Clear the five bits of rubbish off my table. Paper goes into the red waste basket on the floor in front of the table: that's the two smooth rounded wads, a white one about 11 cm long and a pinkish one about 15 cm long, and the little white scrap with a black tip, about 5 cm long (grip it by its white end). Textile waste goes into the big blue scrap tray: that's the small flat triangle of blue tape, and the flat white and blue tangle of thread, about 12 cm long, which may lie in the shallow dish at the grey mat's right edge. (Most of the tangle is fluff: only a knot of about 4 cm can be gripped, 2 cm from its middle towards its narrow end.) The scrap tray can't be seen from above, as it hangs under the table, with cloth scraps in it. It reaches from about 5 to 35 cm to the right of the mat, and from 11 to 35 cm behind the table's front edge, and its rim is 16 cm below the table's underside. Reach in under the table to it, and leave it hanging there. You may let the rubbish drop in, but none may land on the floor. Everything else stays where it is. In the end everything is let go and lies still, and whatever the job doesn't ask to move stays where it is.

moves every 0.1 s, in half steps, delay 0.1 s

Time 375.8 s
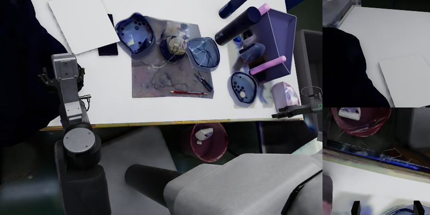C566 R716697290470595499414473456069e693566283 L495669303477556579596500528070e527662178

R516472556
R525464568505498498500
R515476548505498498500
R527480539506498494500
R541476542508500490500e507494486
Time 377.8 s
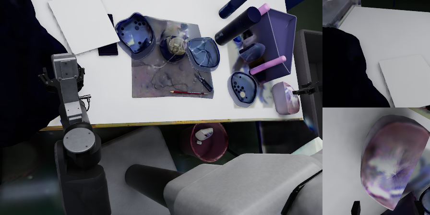C566 R737685315486598512412493453069e697564278 L495669303477556579596500528070e527662178

Re505498491
hold
hold
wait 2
R499506502501500496500
R497512503
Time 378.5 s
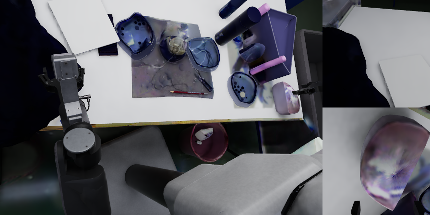C566 R737686315486598512412494453069e697564277 L495669303477556579596500528070e527662178

R490512503501502498500
R491512507
R489514507502500501500
R490514505e510504489
R490514505501500498500e511502487
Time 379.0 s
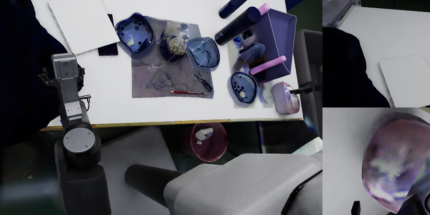C566 R737688316489599513412496454069e698565277 L495669303477556579596500528070e527662178

R489514509
R487514508504500499500
R487514506
R487514506502500501500
R490510505
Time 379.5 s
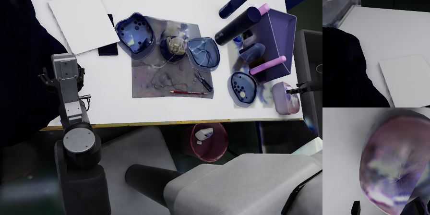C566 R736692318491598515411499454069e699566275 L495669303477556579596500528070e527662178

R492512504
R493514502
R495516502501500498500e512510489
R497516503e513510488
R492516506
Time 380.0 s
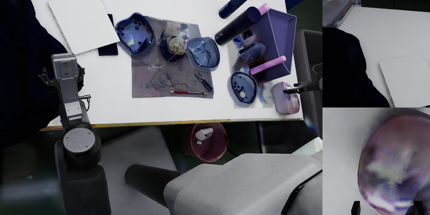C566 R735695318492599515411500454069e700568275 L495669303477556579596500528070e527662178

R492514504
R496512505
R496514505
R497516503
R497516503
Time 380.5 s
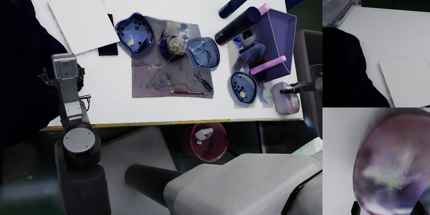C566 R734698319492598516411500454069e702571274 L495669303477556579596500528070e527662178

R499516504
R497512501
R496512501
R497512503
R497516503
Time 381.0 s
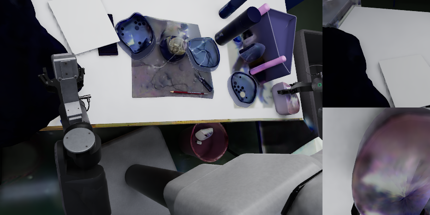C566 R734702319492598516411500454069e703574274 L495669303477556579596500528070e527662178

R497516503
R497516503
R497512503
R499504502
hold
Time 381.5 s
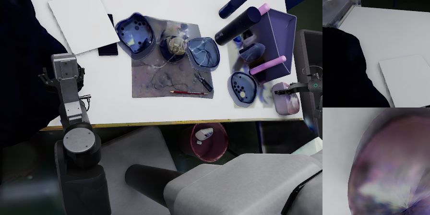C566 R734705319492598516411500454069e704576274 L495669303477556579596500528070e527662178

hold
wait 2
R499500502500500500460
R499500502500500500460
R497500501500500500460
R498500499500500500460
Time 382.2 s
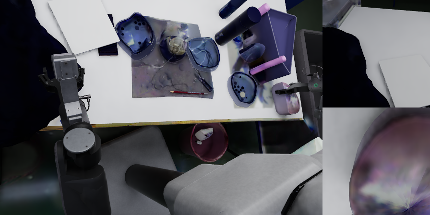C566 R734705319492598516411500454060e704576274 L495669303477556579596500528070e527662178

R500500500500500500460
R498500499500500500460
R498486499
R498472499
R504454499
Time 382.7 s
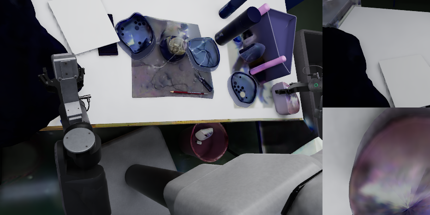C566 R733704319492598516411500454060e703575274 L495669303477556579596500528070e527662178

R504444501
R504462501
R502486501
hold
hold
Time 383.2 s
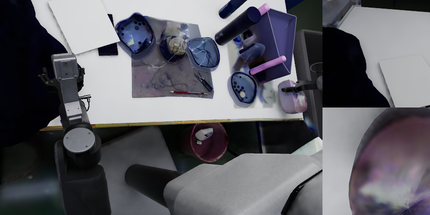C566 R734696320492598516411500454059e701568274 L495669303477556579596500528070e527662178

hold
R504498470500498500490
R506498441502496501490
R510498421500496500490
R507498449
R509498450498498499490
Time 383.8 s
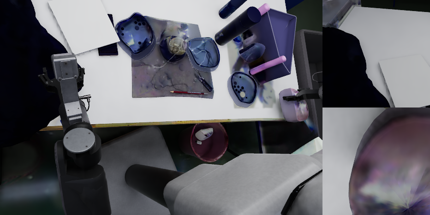C566 R734696309491598516412500452059e700565273 L495669303477556579596500528070e527662178

R508496441501494498490
R512498422
R507498449
R507498449500496500490
R508498441502494501490
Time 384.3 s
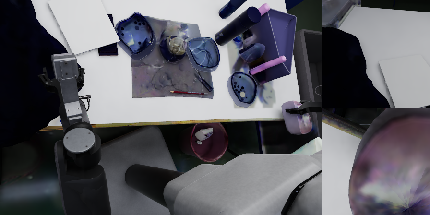C566 R736695296491598517414501449059e699563273 L495669303477556579596500528070e527662178

R510500421498496499490
R507500449
R506500447498496499490
R507500437501494498490
R507504418498496499490
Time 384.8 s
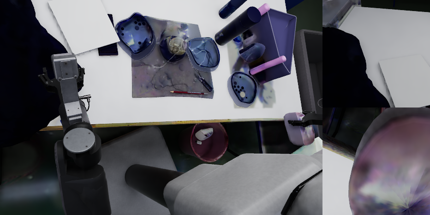C566 R738694282490598518417502445059e699563272 L495669303477556579596500528070e527662178

R504504446
R496520452498496499490
R489532447503490499490
R480542430499490502490
R475552449497492501490e513548511
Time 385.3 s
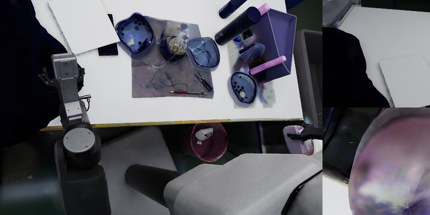C566 R737699269490598518421503439059e701567273 L495669303477556579596500528070e527662178

R469562468500492500490e514550509
R461568478499490502490
R474544484
R476542496502496501490
R475554500503492499490
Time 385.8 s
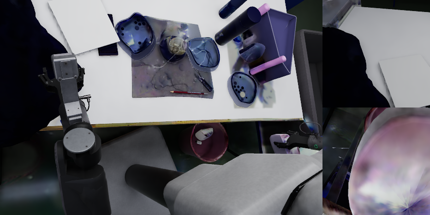C566 R731711262489598517425503434059e704577273 L495669303477556579596500528070e527662178

R461568497501492503490
R476544502
R476544502502494501490
R473556503501492498490
R460568505502492501490
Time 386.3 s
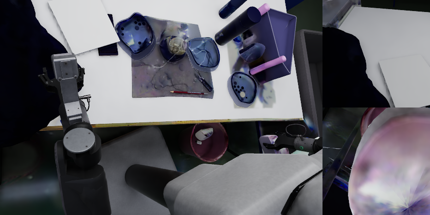C566 R725724261488598517429504430059e707586271 L495669303477556579596500528070e527662178

R475544506
R475544506502496501490
R475556506502494501490
R461570510501492503490
R477544507
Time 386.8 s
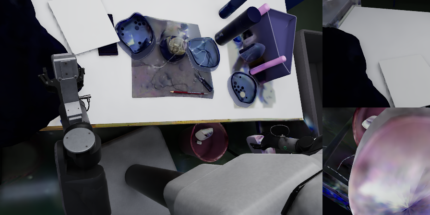C566 R718738262487598517433504426059e709596269 L495669303477556579596500528070e527662178

R475544510502496501490
R476556509503494499490
R460570512504494501490
R474544508
R476544509502496501490
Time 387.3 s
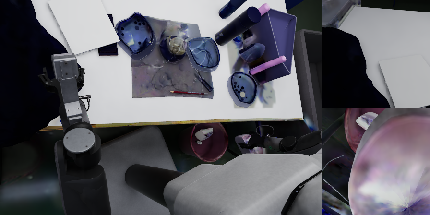C566 R711751263486597518437505423059e708608266 L495669303477556579596500528070e527662178

R475556510501494498490
R462568512502494501490
R473544510
R476544509502496501490
R475556510503494499490
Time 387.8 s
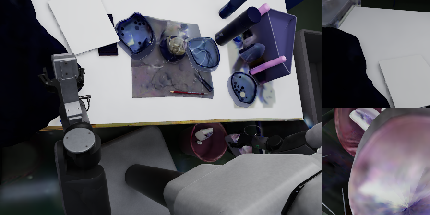C566 R705763265486597518440506420059e706619264 L495669303477556579596500528070e527662178

R464564511502494501490
R474544508
R480534508502498501490e487534483
R483534507502496501490e487532483
R484534503
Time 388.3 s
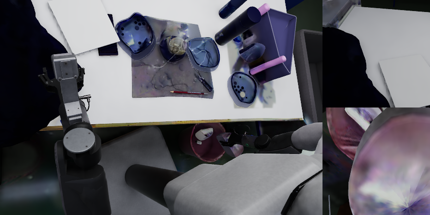C566 R699774267485597518444507418059e702629261 L495669303477556579596500528070e527662178

R489528500
R490522505501498498490
R490518505
R490514505
R493514502
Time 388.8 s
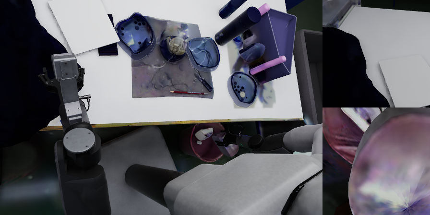C566 R697780267485597518445507417059e699635259 L495669303477556579596500528070e527662178

R493514502500498500490
R493514502
R495510502
R497504501
hold
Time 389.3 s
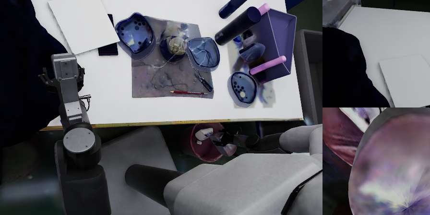C566 R695783267485597518445507417059e697638258 L495669303477556579596500528070e527662178

hold
hold
R499502502500498500514
R500502500500498500512
R500500500500500500511
hold
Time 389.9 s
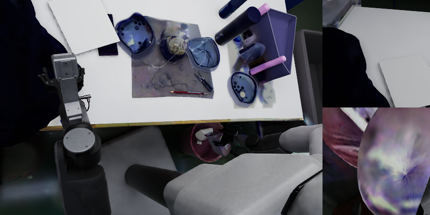C566 R695783268485597518446507416068e697638258 L495669303477556579596500528070e527662178

hold
hold
hold
hold
hold
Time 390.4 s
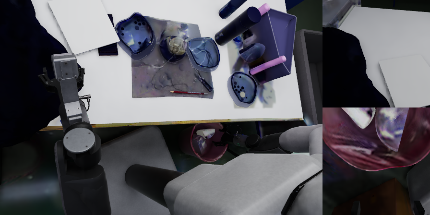C566 R695783268485597518446507416069e697638258 L495669303477556579596500528070e527662178

hold
hold
hold
R501462496
R500422494
R505402491
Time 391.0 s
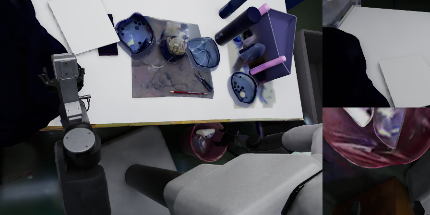C566 R695778267485597519445507417069e699633260 L495669303477556579596500528070e527662178

R504400489
R502400488
R504402489
R504402489
R504400489
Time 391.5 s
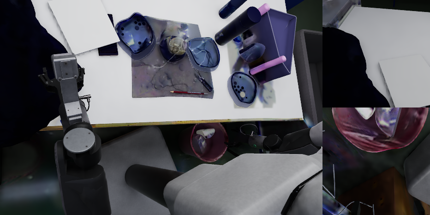C566 R695753265485597518446507416069e708609266 L495669303477556579596500528070e527662178

R502400488
R502402488
R502402488
R504402489
R505440493
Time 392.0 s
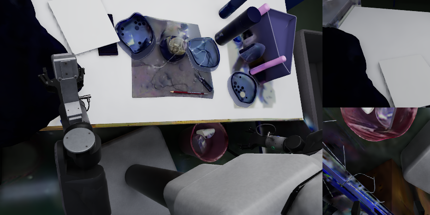C566 R695729263484597518446507416069e708588271 L495669303477556579596500528070e527662178

R503480497
hold
hold
hold
hold
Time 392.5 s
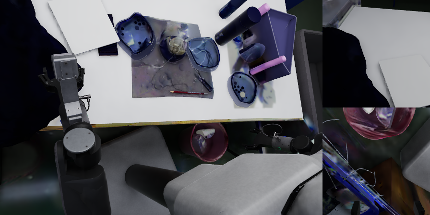C566 R696724262485597518446507416069e706581272 L495669303477556579596500528070e527662178

hold
hold
hold
hold
hold
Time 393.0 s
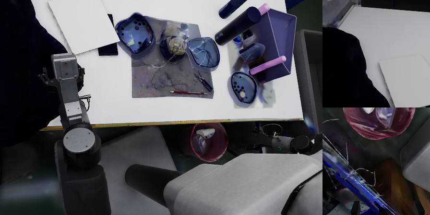C566 R696724262485597518446507416070e706581272 L495669303477556579596500528070e527662178

hold
hold
hold
hold
hold
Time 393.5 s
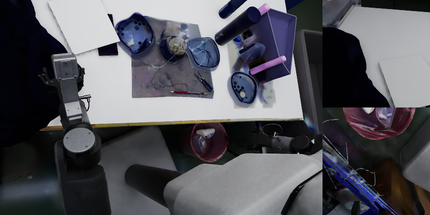C566 R696724262485597518446507416070e706581272 L495669303477556579596500528070e527662178

done
